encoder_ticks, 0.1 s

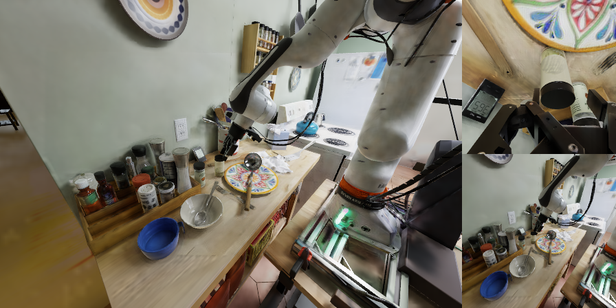R joints -1 3 23 -143 53 163 -84, 495 200 114, 24 37 -90, -83 56 1, 65. Camera 7 633 457, 63 -63 -45, -69 -73 5
2038,2086,2311,417,2646,3907,1093,65

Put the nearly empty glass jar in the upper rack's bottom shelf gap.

2039,2122,2319,439,2685,3929,1048,64
